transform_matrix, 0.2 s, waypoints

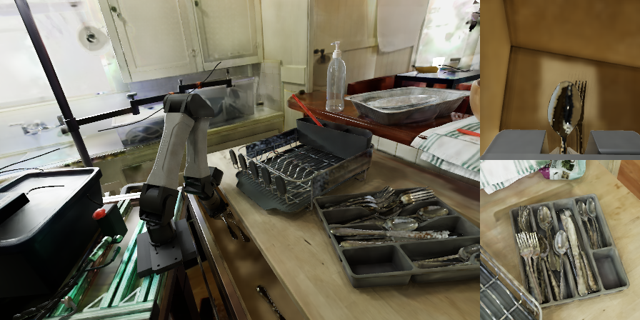R 212 204 -157, 25 53 -81, 95 3 32, 8. Camera 51 -532 444, 30 85 -43, 92 -38 -11
matrix: -0.194 0.948 0.252 0.212 0.846 0.032 0.532 0.204 0.496 0.317 -0.808 -0.157; gripper: 0.008

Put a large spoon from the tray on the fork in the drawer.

matrix: -0.170 0.946 0.277 0.221 0.843 -0.006 0.537 0.205 0.510 0.325 -0.796 -0.158; gripper: 0.000
